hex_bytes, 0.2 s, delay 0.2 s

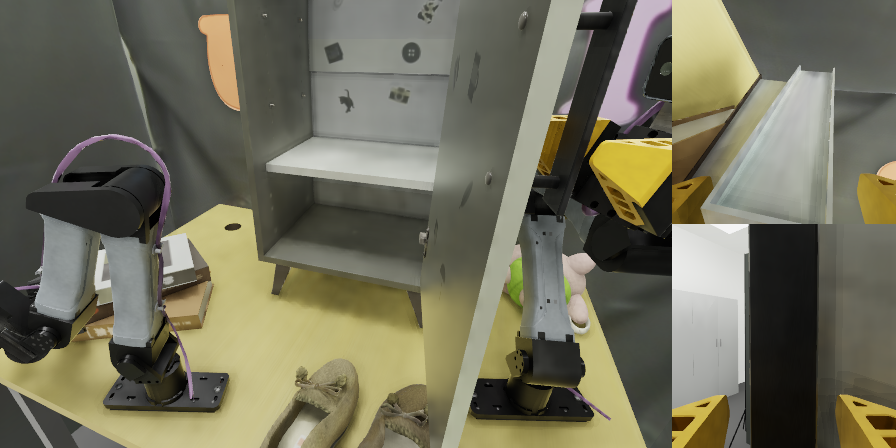R 161 62 236, -90 -40 -18, -20 -1 98, 49. L -544 460 558, -39 24 89, -13 -97 20, 69. Camera 561, 0 46 89, 100 0 0

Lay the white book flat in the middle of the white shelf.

8008008008008008007737FA7F37FE7F880A803FFF
